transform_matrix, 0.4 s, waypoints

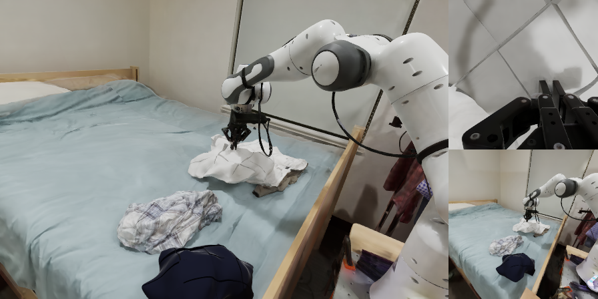R 664 -327 162, 3 1 -100, 61 79 3, 9. Camera 196 563 608, 45 -79 -42, -83 -54 12
matrix: -0.794 0.607 0.033 0.664 0.608 0.794 0.009 -0.327 -0.021 0.027 -0.999 0.162; gripper: 0.009

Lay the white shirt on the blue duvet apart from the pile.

matrix: -0.805 0.593 0.004 0.654 0.593 0.805 -0.004 -0.327 -0.006 -0.001 -1.000 0.340; gripper: 0.000
